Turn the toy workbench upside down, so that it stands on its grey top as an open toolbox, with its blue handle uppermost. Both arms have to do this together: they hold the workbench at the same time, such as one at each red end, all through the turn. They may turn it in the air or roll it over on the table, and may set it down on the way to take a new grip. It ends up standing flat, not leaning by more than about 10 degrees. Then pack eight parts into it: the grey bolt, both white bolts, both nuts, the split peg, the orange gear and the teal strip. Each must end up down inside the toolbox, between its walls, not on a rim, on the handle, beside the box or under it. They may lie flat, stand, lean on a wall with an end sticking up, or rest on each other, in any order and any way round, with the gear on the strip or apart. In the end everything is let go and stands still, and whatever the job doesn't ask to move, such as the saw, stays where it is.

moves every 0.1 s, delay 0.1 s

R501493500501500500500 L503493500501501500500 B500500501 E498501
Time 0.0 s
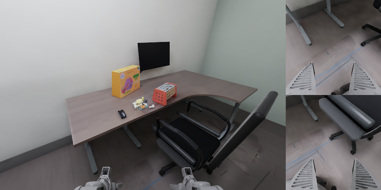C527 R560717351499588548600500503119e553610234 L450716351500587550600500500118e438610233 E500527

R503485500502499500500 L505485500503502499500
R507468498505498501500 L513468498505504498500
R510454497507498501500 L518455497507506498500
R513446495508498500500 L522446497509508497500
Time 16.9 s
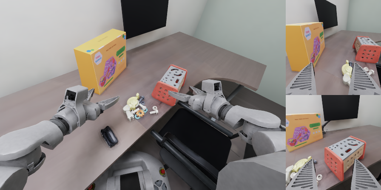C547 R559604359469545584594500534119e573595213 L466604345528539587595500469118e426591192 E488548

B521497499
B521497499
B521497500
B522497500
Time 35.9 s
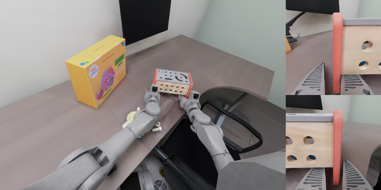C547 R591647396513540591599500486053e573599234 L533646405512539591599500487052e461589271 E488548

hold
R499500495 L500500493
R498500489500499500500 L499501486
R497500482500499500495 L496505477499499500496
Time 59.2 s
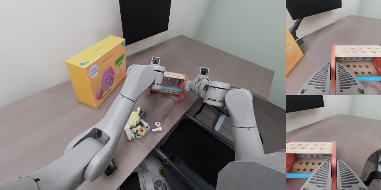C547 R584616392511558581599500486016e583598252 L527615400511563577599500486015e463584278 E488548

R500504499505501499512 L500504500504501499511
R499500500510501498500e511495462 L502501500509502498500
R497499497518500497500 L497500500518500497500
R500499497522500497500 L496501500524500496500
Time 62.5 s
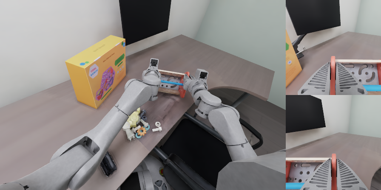C547 R584607402512538592599501486015e584597244 L527608410513547587599499486014e457585279 E488548

R503493515488499500490 L503494513488500502490
R503498511493500500490 L503498508493500502490
R502505504496501500490 L502505502496500501490
R502504502e511496501 L502505500e492495507
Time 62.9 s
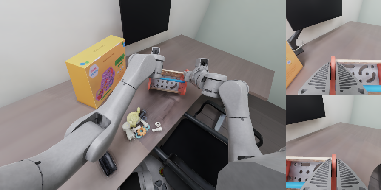C547 R584606406511549586599500487015e581598262 L527607414511558581599500486014e463576288 E488548

R502504500e513497496 L502505499e491497505
R502502500 L501502500
hold
hold
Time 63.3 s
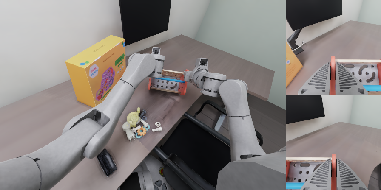C547 R585607406512550586599500486015e584597263 L527608414511558580599500486014e461575289 E488548

hold
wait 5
R500502500500500500514 L500502500
R499504501500500500514 L500504500
R500503501504500499512 L500504500
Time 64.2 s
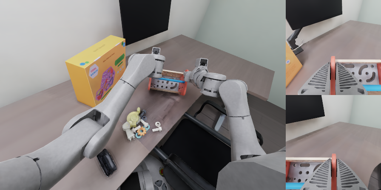C547 R585607406512550586599500486020e584597261 L527608414511558580599500486014e461575289 E488548

R500499501509500499500 L500504500
R499499499515499498500 L500504499
R499499499519499497500 L500504499e493499502
R500503497520500498500 L500504499e493499503
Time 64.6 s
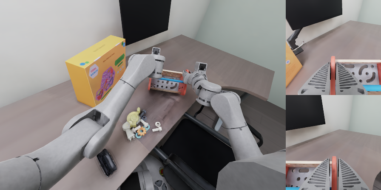C547 R585606408513534593599500487026e586597250 L527608414511558581599500486014e461575289 E488548

R501502497520500498500 L498504500
R501503497515500499500 L499504499
R501502498511500499500 L499503499
R500500500506500499496 L499503499
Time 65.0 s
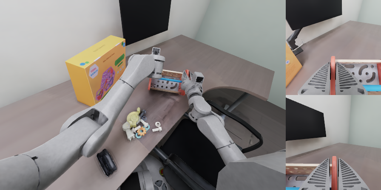C547 R585605408513507599599500487026e584597238 L527608415511558581599500486014e459574290 E488548

L499504499
L499503499
L499503499
L499503499
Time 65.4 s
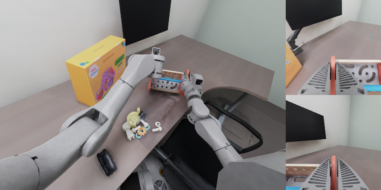C547 R585606407513506599599500487022e583597238 L527608415512558581599500486014e459574290 E488548

L499503499
R500500500500500500478 L499503499
R500500500500500500478 L499503499
R500500500500500500485 L500503499
R500500500500500500485 L500503499
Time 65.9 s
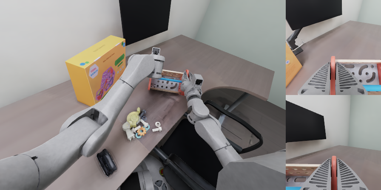C547 R585606407513505599599500487016e583597238 L527608415511558581599500486014e459574290 E488548

R500500500500500500485 L499503499
L499503499500500500514
L499503499500500500513
L499503499500500500511
L502500499
L502500499
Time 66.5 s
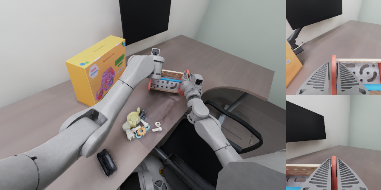C548 R584611407513505599599500487016e583603237 L526615414511558581599500486025e458580289 E488548

L502499500
L501498501506500499500
L501497501511500498500
L496499502518500497500
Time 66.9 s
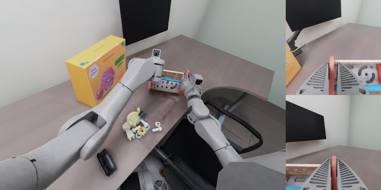C547 R585606407513505599599500487016e583597238 L528608415512553584599500486025e457577288 E488548

L496498502524499497500
L495501501526499497500
L495501501526500496500
L495504500520500497500
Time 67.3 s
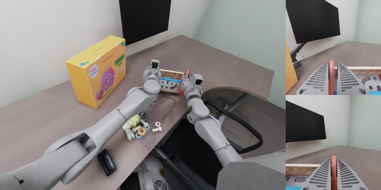C547 R585606407513505599599500487016e583597238 L528604416514516598599500485025e451586279 E488548

L495504500514499498500
L498501500507500499496
hold
hold
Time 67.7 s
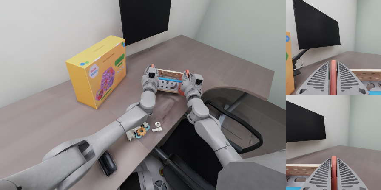C547 R585606407513505599599500487016e583597238 L527605416514504599599499486022e451588277 E488548

hold
hold
hold
L501500500500500501478
L500500500500500501478
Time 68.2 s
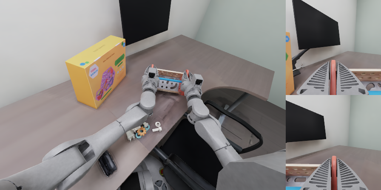C547 R585606407513505599599500487016e583597238 L527605416514503599599500486019e451588277 E488548

L500501500500499500485
L500501500500500500485
L500501500500500500485
R500497501498500501490 L500497502498500500490
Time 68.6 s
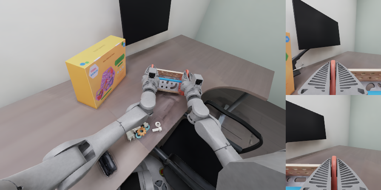C547 R585606407513505599599500487016e583597238 L527605416514503599599500486016e451587277 E488548

R500493503496500501490 L499494503496500501490
R499493507492500501490 L499494506491500501490
R499493510488500502490 L499494509488499501490
R499496513485500502490 L499496512485499502490
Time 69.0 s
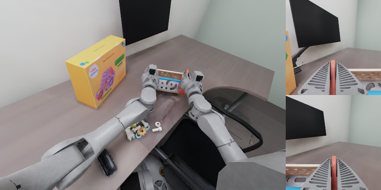C547 R584606409513516598599500487016e585597241 L527605417514513598599500486016e450586278 E488548

R499498514483499502490 L499499514482499502490
R499500515482499502490 L499501514482499502490
R499501515482499501490 L499502513482500502490
R499504516482499501490 L499504513482500502490
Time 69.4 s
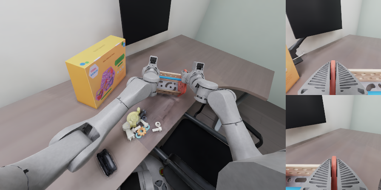C547 R583610414511545589599500488016e584596263 L526610422512543590599500487016e454578287 E488548

R500506516482500502490 L500505513482499502490
R501505514485501502490 L501505511484499502490
R501504512487500502490 L501503509486500502490e510451531
R501505508491500502490e499484532 L501504506491500501490e504461523
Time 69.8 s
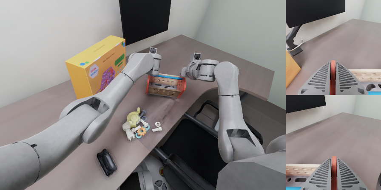C547 R583615417509566575599499489016e578592284 L525616425510564576599499488016e460564298 E488548

R500505507495500501490e508489516 L500503507495500501490
R502505504 L501504504
R502503502 L502502502
R501502501500501500523 L501501501500500500523
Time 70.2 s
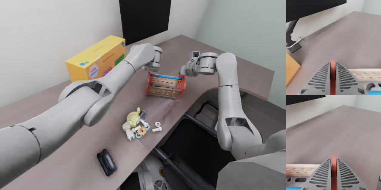C547 R582617419508569572599500489016e579589291 L525617426509567573599500488016e461556303 E488548

R501502500500501500523e508499497 L501501500500500500523
R500501500500500500520e509499497 L501501500500500500519
R504502499
R501503499
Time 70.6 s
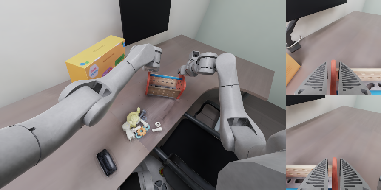C547 R583617420509568573599500489038e581589290 L525618426509567573599500488036e461555303 E488548

R500503499
R500502499
hold
hold
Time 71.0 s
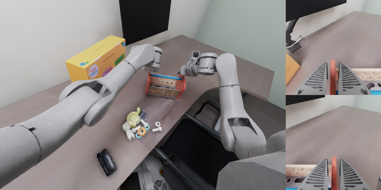C547 R583618419509569572599500488038e582589288 L525618426509567573599500488036e460558301 E488548

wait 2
R499491497505500500500 L499492497505500499500
R499482494510500499500 L499484495509500499500
R499474485514495496505 L495482486512500498505
R496470477516489495505e550501436 L493477481514500498505
R493482472510481492500e562485441 L485482468511499498500
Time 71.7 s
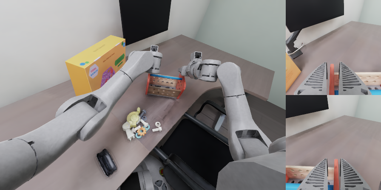C547 R580607415503553584600500497041e592589275 L525607423511553584599500487039e455570294 E488548

R491495471504475489500 L480486457508499499500
R490500472501474489500 L474492447504500500500
R488503472499474489500 L470496441
R487505473498473489500 L464500442500501500500e484538444
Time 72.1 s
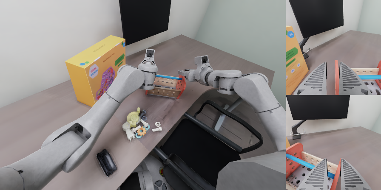C547 R575604406481550584595488528041e611580259 L518600407511545588599500488039e447584281 E488548

R488506474498473489500 L461502444501502500500e483535439
R487506472498472488500 L457508445500501500505
R486505472498471488500 L453508449500501500505
R485504471498469488500 L453508450501502500500
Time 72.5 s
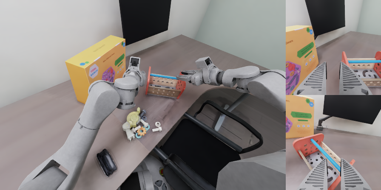C547 R568605395457557571573476564041e623565255 L501598386513543590599499486042e437595259 E488548

R485502471499468488500 L453507449
R485501472499468488500 L453507449501501500500e457496431
R485499473499467488500e502483529 L455506449501502500500e454485425
R485498473500466487500e499482534 L454508449501502501500
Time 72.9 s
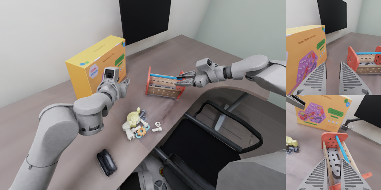C547 R561607381440567543532470590041e627554261 L481597368514540591599499485043e420594235 E488548

R486487480502467488500 L457508448
R488488485502473490500 L462509449500502500505
R491487490503478492500e495489531 L466510450500503500505
R491483496504481494500 L464511454
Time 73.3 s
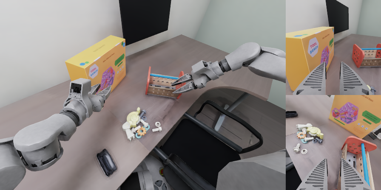C547 R555611367439579511483474595041e627546275 L459596349516535592599501483046e403575200 E488548

R489479502505483496500 L464512456498502499500
R490476506505486497500e488514524 L458511467499502499500
R489483503503489498500e493502519 L450513476499501499500
R491489500503490497500 L459509487
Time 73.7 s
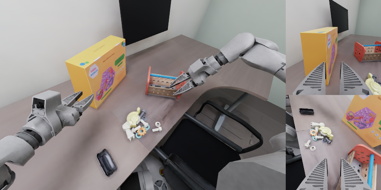C547 R552609363443582498462475589041e624548283 L442597337519534592598501479046e402556179 E488548

R494486502504490497500 L473507493
R494485501503491498500 L488503497
R494481505504491498500 L496502498
R493481505504491498500
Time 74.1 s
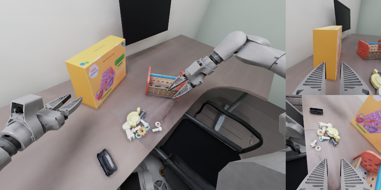C547 R550611358447584489449479584041e623542288 L435599336519534592598501480046e404552174 E488548

R493478508505491498500
R493479509506491498500
R492480509506491498500
R492488502504489497500
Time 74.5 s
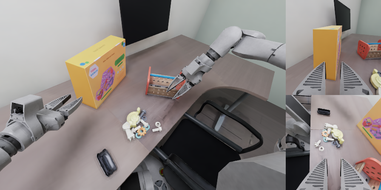C547 R549609356451586484440480578041e622536292 L435599336519535592598500480046e404552174 E488548

R491488501503486496500
R488491498504481495500
R485493497504478494500
R484518488502473492500
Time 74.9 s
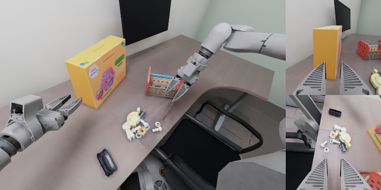C547 R546610351461589474424485563041e618529301 L435599336519535592598500480046e404551174 E488548

R483538483502470490500
R484554477499472490500e463502538
R484556478498474492500e459504536
R489539487500481494500
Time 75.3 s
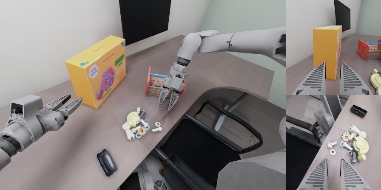C547 R540630343488592464403497525041e605528315 L435599336519535592598500480046e404551174 E488548

R491525490500487497500
R496513495500494498500
R497504498e494496504
Re498494502
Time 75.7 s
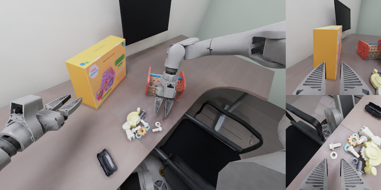C547 R539636340495592462401501514041e598530320 L435599336519535592598500480046e404551174 E488548

R497498504
R497498503
R498499502
R498499501
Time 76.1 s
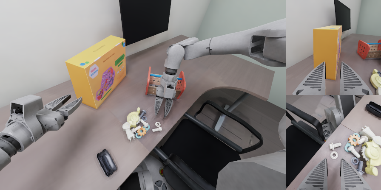C547 R539636340495593462401501514041e598529321 L435599336519535592598500480046e404551174 E488548

R498499501
hold
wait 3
R499507496
R499515493
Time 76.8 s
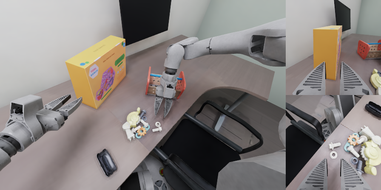C547 R537636340495593463401500514041e598529321 L435599336519535592598500480046e404551174 E488548

R501523489
R502528487e497501502
R503525488e496499503
R500516496
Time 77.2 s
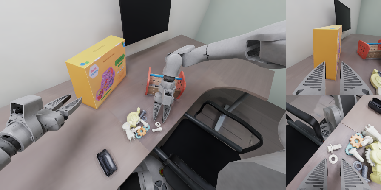C547 R537645336494592462401500515041e597530321 L435599336519535592598500480046e404551174 E488548

R502513497
R504514494
R504509495500500500495
R503505496499500500495
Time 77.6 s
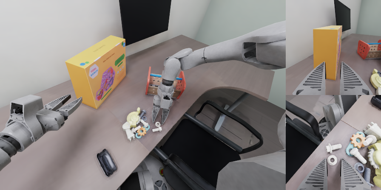C547 R536650335494593463401499514040e596531321 L435599336519535592598500480046e404551174 E488548

R504503498499500499490e498497501
R503502498500500499490e498497502
R501499500500500500490
R502500500500500500490
